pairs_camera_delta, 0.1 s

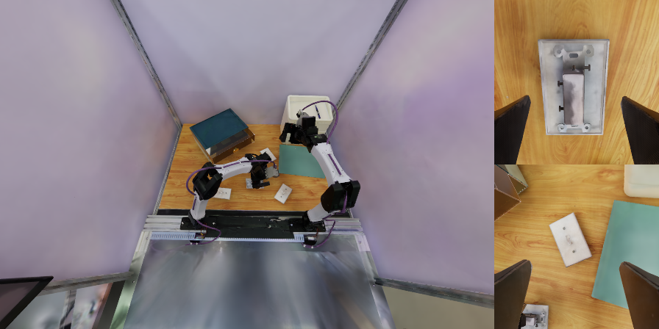R 232 -152 901, -27 -35 90, 95 4 30, 85. L 64 103 982, 33 46 82, 7 86 -51, 85. Camera 954, 0 -50 -86

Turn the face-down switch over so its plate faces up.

R: position x=+0 y=+0 z=+0 | L: position x=-4 y=+1 z=+3 rotation rx=+0.1 ry=+0.4 rz=-0.7 grip=+1
